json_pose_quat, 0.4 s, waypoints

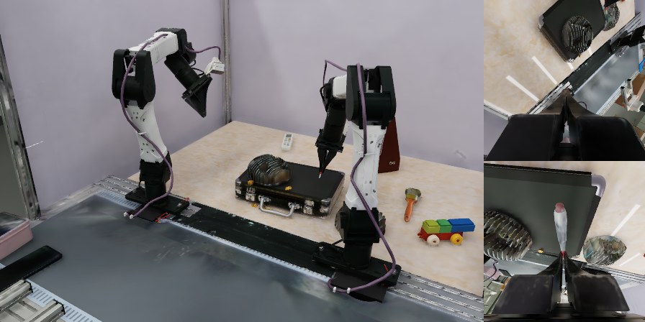R 265 -122 123, 10 16 -98, 14 -98 -14, 4. L 194 250 258, 23 -62 -75, -55 -71 43, 0. Camera -836 -459 670, 79 44 -42, 49 -87 0
{"right": {"position": [0.265, -0.122, 0.123], "rotation": [0.075, -0.993, -0.066, -0.057], "gripper": 0.004}, "left": {"position": [0.194, 0.250, 0.258], "rotation": [0.292, 0.904, -0.239, 0.202], "gripper": 0.000}}

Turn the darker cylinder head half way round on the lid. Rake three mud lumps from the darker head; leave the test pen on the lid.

{"right": {"position": [0.257, -0.128, 0.097], "rotation": [0.012, -0.999, -0.036, 0.007], "gripper": 0.000}, "left": {"position": [0.196, 0.251, 0.256], "rotation": [0.295, 0.905, -0.235, 0.199]}}
